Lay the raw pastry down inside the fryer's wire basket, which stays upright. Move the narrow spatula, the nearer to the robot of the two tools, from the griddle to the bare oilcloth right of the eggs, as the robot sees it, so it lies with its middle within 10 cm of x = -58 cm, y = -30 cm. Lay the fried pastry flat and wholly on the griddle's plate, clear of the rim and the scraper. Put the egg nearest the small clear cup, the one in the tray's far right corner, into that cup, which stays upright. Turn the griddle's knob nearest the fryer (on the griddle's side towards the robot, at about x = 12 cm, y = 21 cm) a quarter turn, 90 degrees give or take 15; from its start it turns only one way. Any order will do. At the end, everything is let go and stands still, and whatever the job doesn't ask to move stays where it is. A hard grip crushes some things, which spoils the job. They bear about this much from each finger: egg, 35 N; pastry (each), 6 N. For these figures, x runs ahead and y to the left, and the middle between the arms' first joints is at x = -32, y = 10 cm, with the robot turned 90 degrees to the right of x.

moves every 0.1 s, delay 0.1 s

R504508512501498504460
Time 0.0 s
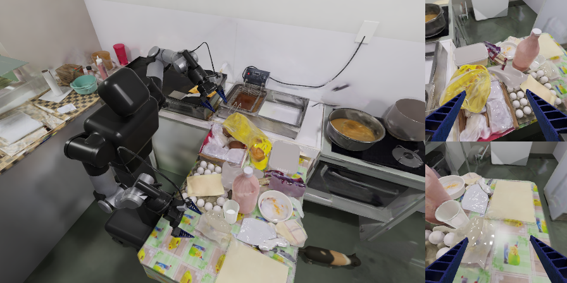C546 R481735350581554478475498403104e380735383 L507678484564558449438498421103e418650564

R508515525502495508460
R511518533502493510464e513495483
R511518532502494510483e513494478
R510518530501494510493
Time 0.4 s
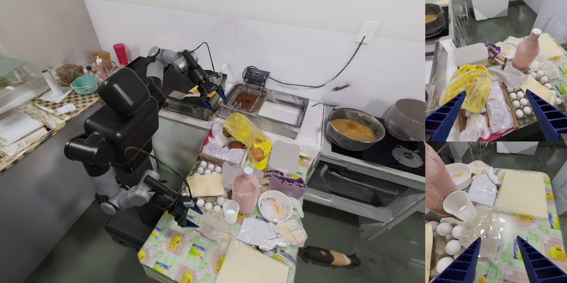C546 R483741360576563484481498402059e384734381 L507678484564558449438498421103e418650564

R510518530502494510500
R510518531502494510500e519492487
R510517530502494509500e518490482
R510519527501494509500
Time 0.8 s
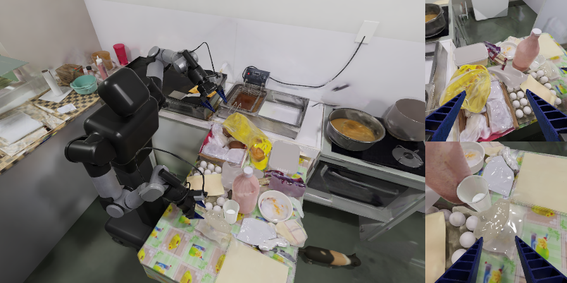C546 R487748372567574492489499401055e391731377 L507678484564558449438498421103e418650564

R510519525501495508500
R509516523501496507500e518491491
R507512518501497506500e515489485
R507510511499497505500
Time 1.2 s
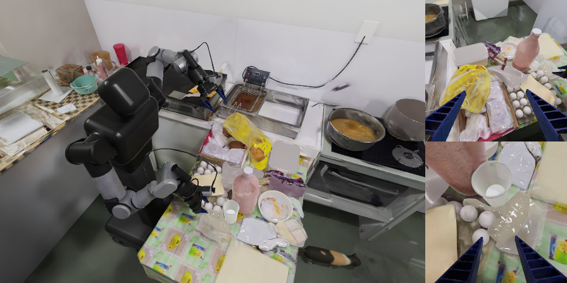C546 R491755381559581497495500400055e398728374 L507678484564558449438498421103e418650564

R506509510500498503500
R505507509500498502500e508492489
R504505507e507490485
R504504503499499502500
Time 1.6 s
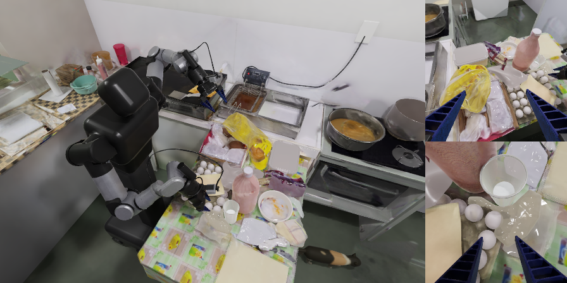C546 R493758385556583499498500400055e402725370 L507678484564558449438498421103e418650564

R503505505
R503504505500499502500
R502504506e506492490
R503503505e506491488
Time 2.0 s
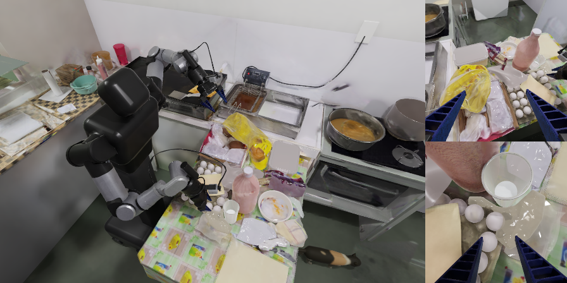C546 R494760387554584499499500400055e404724369 L507678484564558449438498421103e418650564

R501502501
hold
hold
hold
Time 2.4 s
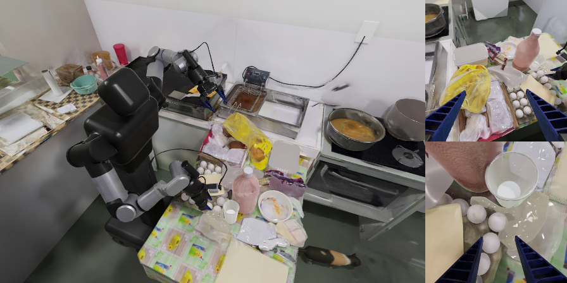C546 R495761388554584499499500400055e405722366 L507678484564558449438498421103e418650564

R505509500
R510516501
R509518501
R506511501
R505508501e504496496
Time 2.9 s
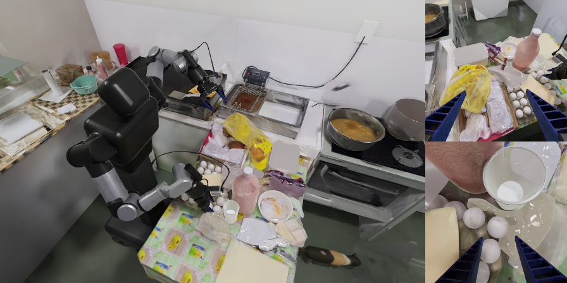C546 R498766388554584499499500400055e406722367 L507678484564558449438498421103e418650564

R505508501e504495496
R504508499
R504507500
R504506500
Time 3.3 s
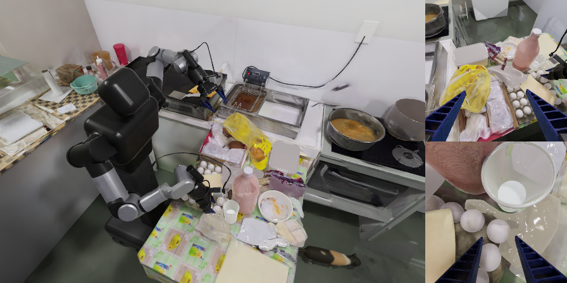C546 R500769388554584499499500400055e407721366 L507678484564558449438498421103e418650564

R504506501
R503505501
R503505502
R502503502
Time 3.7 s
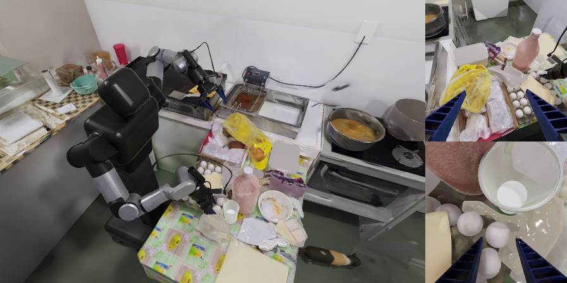C546 R501771387554584499499500400055e407721367 L507678484564558449438498421103e418650564

R501501501e503497497
Re503497497
hold
hold
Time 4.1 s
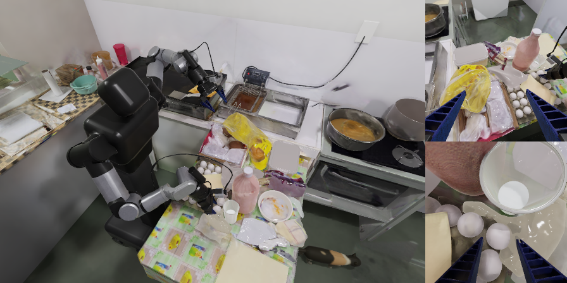C546 R501772388554584499499500400055e408721366 L507678484564558449438498421103e418650564

hold
R500500500500500501494
R500500501500499501494
R500500501500499500487
R500500500501500500487
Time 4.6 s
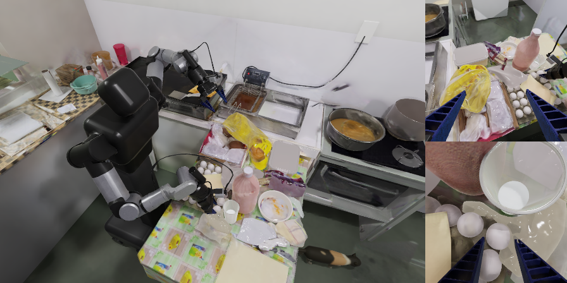C546 R502772388553585500500500400045e408720366 L507678484564558449438498421103e418650564

R500500500500500500487
R500500500500500500487
R500500500500500500494
R500500500500500500494
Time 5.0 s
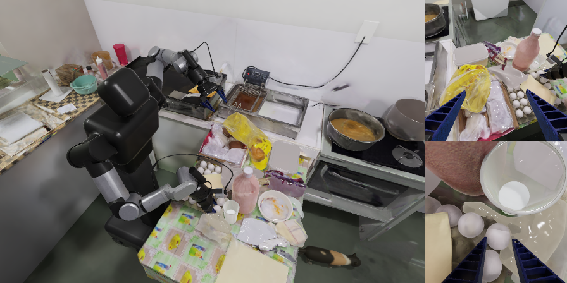C546 R502772388553585500500500400043e408720366 L507678484564558449438498421103e418650564

R498485500500500500494
R497469500500500500504
R500452499500502499500
R502445499500505498500
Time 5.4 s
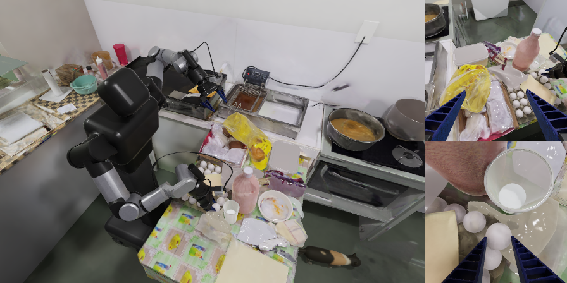C546 R500764388552585499499500400043e410718365 L507678484564558449438498421103e418650564

R509443498500508498500
R514445498500511498500
R525465495500508498500e527472498
R530485492500504498500e520475495
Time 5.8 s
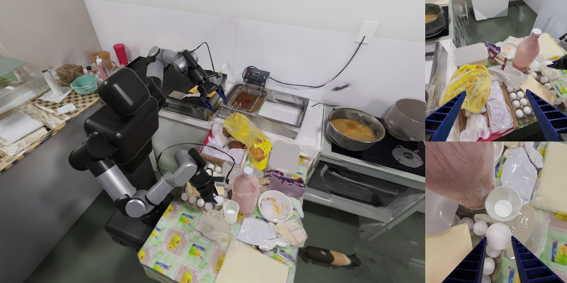C546 R506742387554584493487501401043e420710366 L507678484564558449438498421103e418650564

R526497488
R520497494
R516500496
R514501497
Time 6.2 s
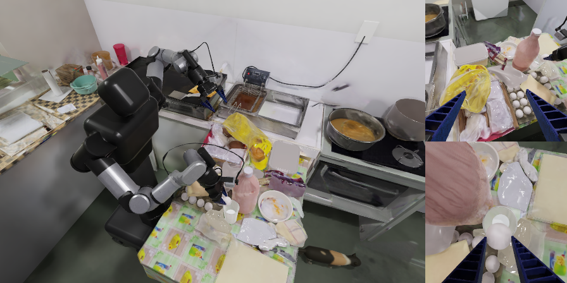C546 R514741383554584491485499401043e425704365 L507678484564558449438498421103e418650564

R511502497e506489497
R509501498e505489496
R507501496
R507501498
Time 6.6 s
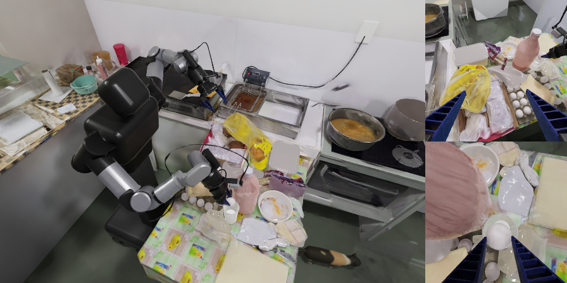C546 R518742383554584492485500401043e427701365 L507678484564558449438498421103e418650564

R507500498
R506501499
R506501500
R504500501
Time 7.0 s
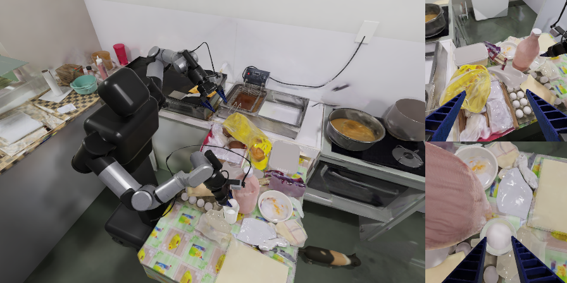C546 R520743381554584491484500401043e428700365 L507678484564558449438498421103e418650564

R502499501
hold
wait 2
R501509501
R501519501
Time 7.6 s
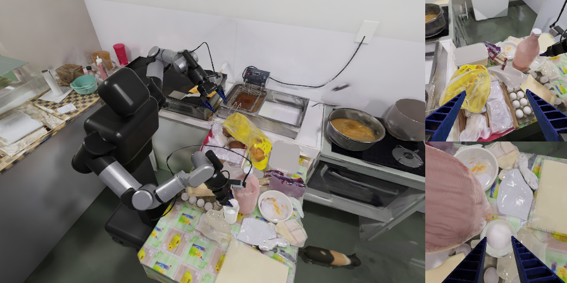C546 R521743382555583492485500401043e428700366 L507678484564558449438498421103e418650564

R499524499
R499520499
R499515499
R499509500
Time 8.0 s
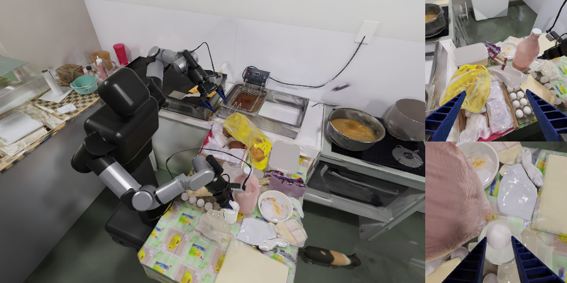C546 R521751382554584492485500401043e427702367 L507678484564558449438498421103e418650564

R499508499
R500508500
R499510499
R499508500
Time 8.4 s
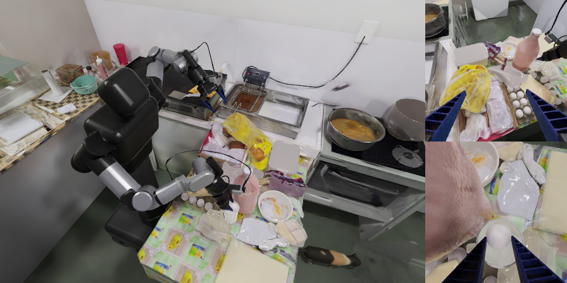C546 R521753382554584492485500401043e426704367 L507678484564558449438498421103e418650564

R499508499
R500508500
R499507499
R499504500e500497497
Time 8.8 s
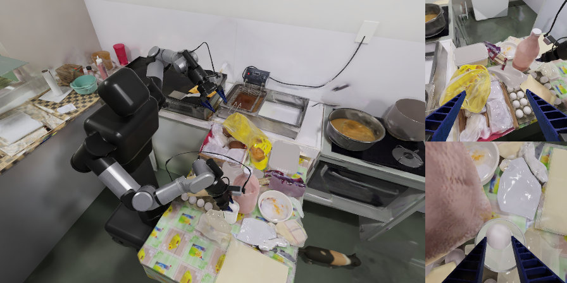C546 R521756382554584492485500401043e426704367 L507678484564558449438498421103e418650564

R499502500e501496496
R500500497
R500500498
hold
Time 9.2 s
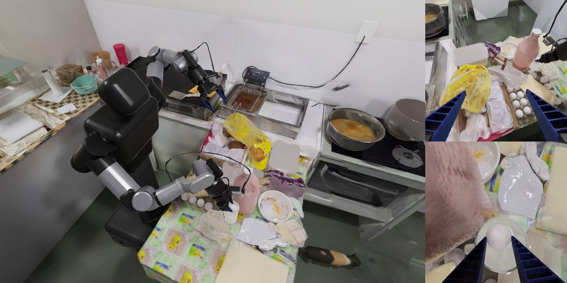C546 R521757382554584492485500401043e426704366 L507678484564558449438498421103e418650564

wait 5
R500500500500501500514
R500500500500501500509
R500500500500500500505
hold
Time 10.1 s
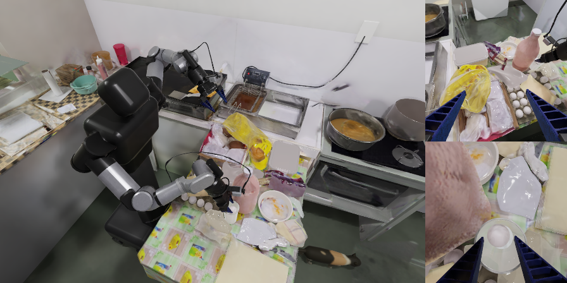C546 R521756382554584491484500401052e426704366 L507678484564558449438498421103e418650564

hold
hold
R497485500
R494470500
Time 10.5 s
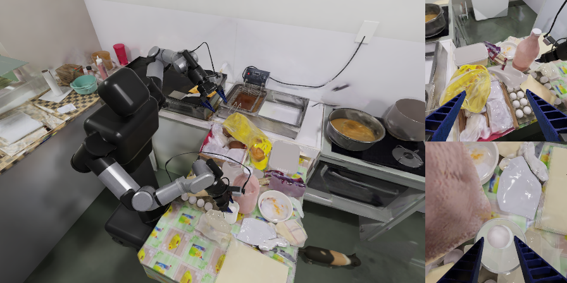C546 R521756382553584491484500401052e426703366 L507678484564558449438498421103e418650564

R496460500
R496461500
R498476500
R501490500
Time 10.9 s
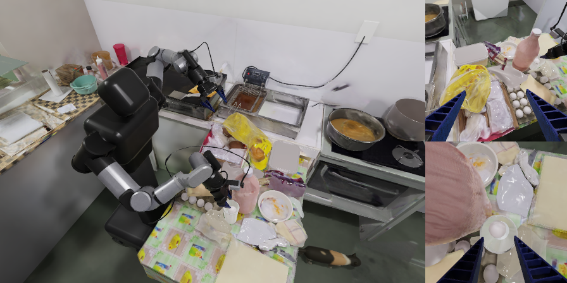C546 R518743382554584491484500401052e427700364 L507678484564558449438498421103e418650564

hold
hold
R493491489500501498500 L495506509500496505460
R486484478500503497500 L490511519501491510460
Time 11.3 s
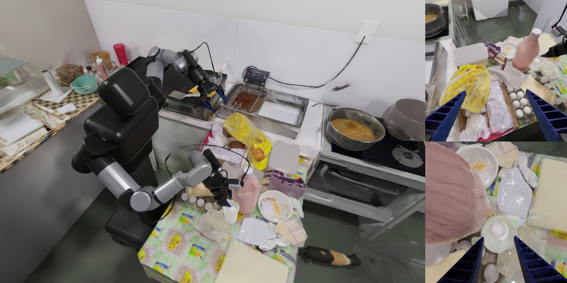C546 R518741381554584491484500401052e427699363 L507679485563559449439497421097e418650564

R489487481500503497500 L493508516501493507473
R488488483499502497500 L494507513500494506492
R484486477499502496500 L492509516500492508500e500507502
R482483471499503495500 L491510519501491509500e502509502
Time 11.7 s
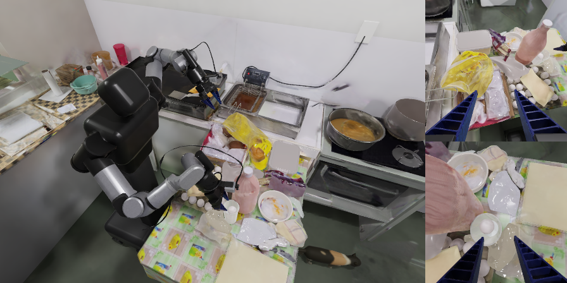C546 R512735371558581488480499402052e421699355 L503684493560568458450491414064e416650564

R489490483500502497500e486494482 L495505510500495505500
R489491483500502497500e486492482 L494506510500495505500
R485489476498503497500 L490510515500492508500
R482488470498504496500 L489511519501490509500
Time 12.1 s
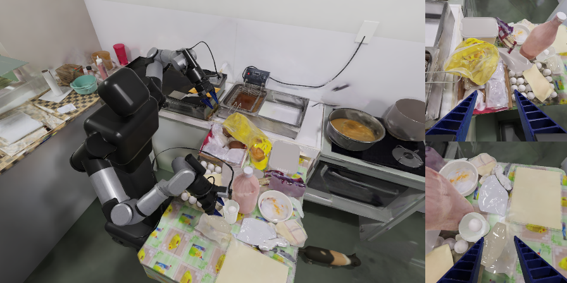C546 R506731362561578484476499403052e414698348 L499687498557574464460487409064e416652565

R489492482500502497500 L494506512501494505500e503506501
R488494482500502497500 L493506511500495505500e503509502
R485492476499503496500 L490509513500493507500
R481491468499505496500e472492480 L488511517501490509500
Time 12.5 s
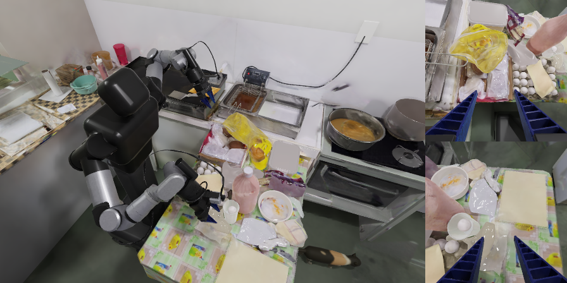C546 R501728355563575482473499404052e407698343 L496690503554578469469485406064e415653565

R489494482500503498500e482491486 L492506511501494506500
R488495481499502498500 L492506511501494505500
R485494476499503496500 L489509515501492507500e499506501
R480493467498505496500 L486511517501491508500e500507501
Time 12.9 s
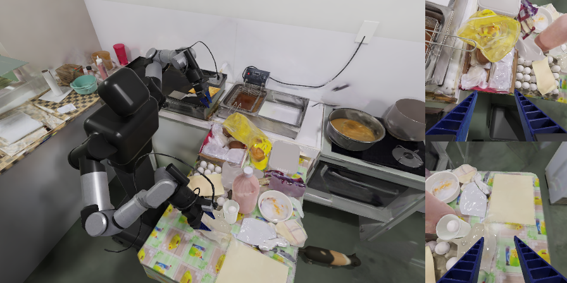C546 R494725343566572477468499405052e397696337 L491694509548585477483483403064e414653565

R488495481499503498500 L492506510500495505500
R488495481499502498500 L492506510501494505500
R485493476499503496500 L488508514501491507500
R480492468498505496500 L485510516501490508500
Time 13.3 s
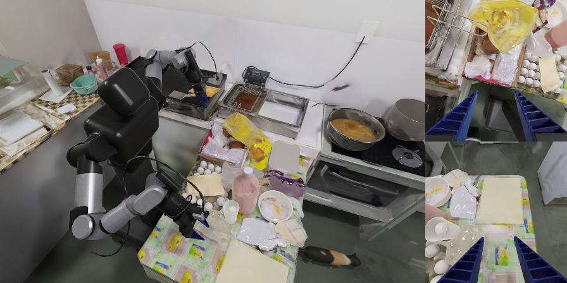C546 R489723336567569474464499407052e389695334 L488696513543588482493483402064e414654565

R488495482499503498500 L491506510501494505500e500505501
R488495481499502498500 L490505510501495505500e501504501
R484493475499503496500 L487507512501492507500
R480492467499505496500 L484509515502490508500
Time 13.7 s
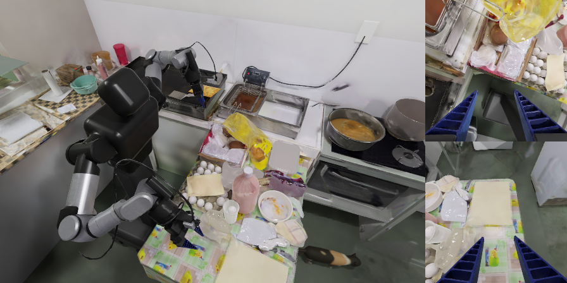C546 R483721326568566470460499408052e380693332 L483699518537592487504485401064e413655565

R488496481499503498500 L491505509501494505500
R488495481499503498500e484503502 L487506511501492506500
R484493475499503496500e478504503 L481510517502488509500
R487495479499503497500 L485508514502491507500
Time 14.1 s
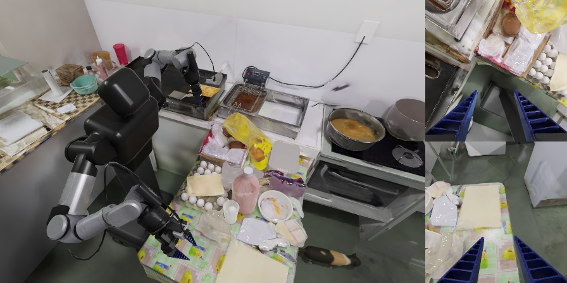C546 R477719316569563465456500410052e371693331 L478703523529596493518488402064e411653565

R494499492 L483507513503491508500
R500498499 L477509517503487511500
R500498499 L473509520504485512500e489484495
L472509520504485512500e488481493
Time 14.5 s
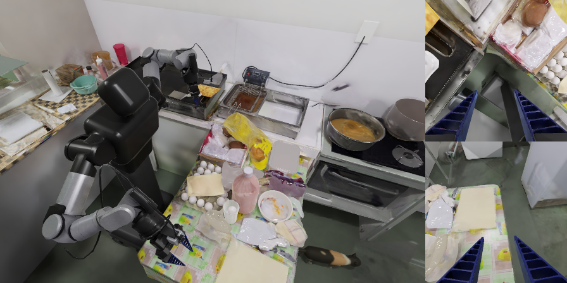C546 R475718313570562464454500411052e368693332 L469706530516599501535496407064e409651564

L473508519505485512500
L473507518504485512500
L472506517504485512500
L471506517505485512500e491479490
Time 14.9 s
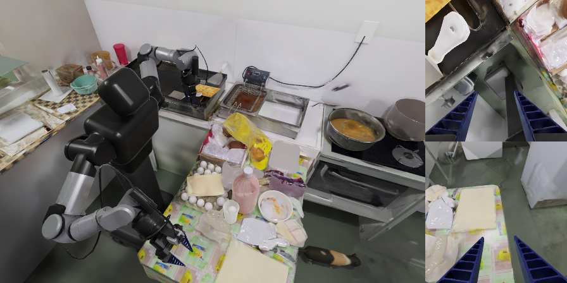C546 R475718313570562464454500411052e368693332 L457709538496599510556510418064e405644561

L470506516505485512500e492475488
L470505516505484511500
L471504515505485511500
L470504515505485512500
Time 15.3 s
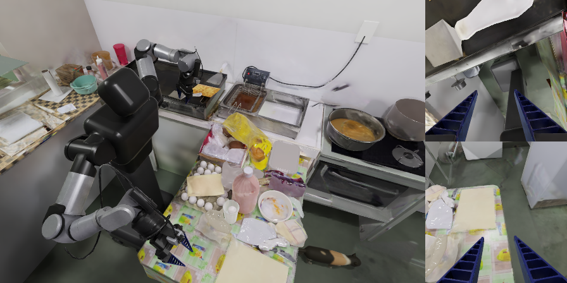C546 R475718313570562464454500411052e368693332 L446711544480597514568524431064e403637558

L470503515505485512500e501476487
L471503514506485512500e503472484
L482501509504491507500
L485501507503492506500
